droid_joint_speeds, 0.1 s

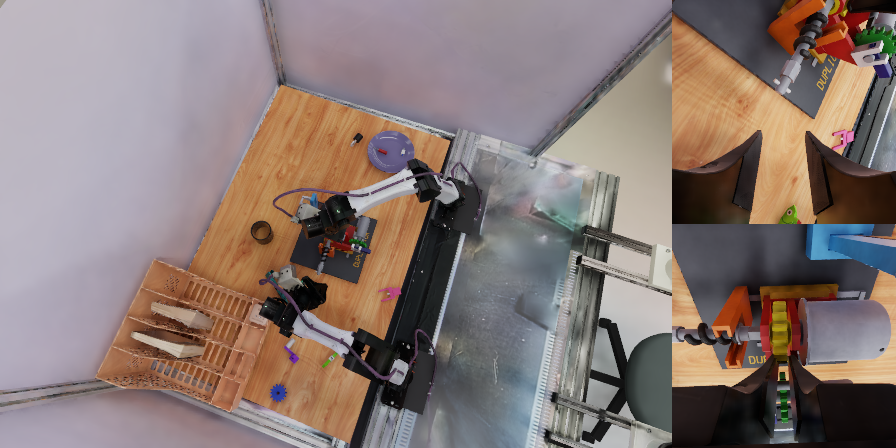R joints 40 125 116 -72 9 38, 334 -30 104, 21 -2 -98, 2 -100 3, 12. L joints -6 110 77 -49 53 33, 332 147 89, 0 -80 -60, -67 -44 59, 40. Camera 214 303 1349, 10 -28 -95, -94 -34 0

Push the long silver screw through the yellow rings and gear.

[0.00, 0.00, 0.00, 0.00, 0.00, 0.00, 1.00, 0.03, 0.01, -0.13, 0.24, 0.24, 0.61, 0.53]
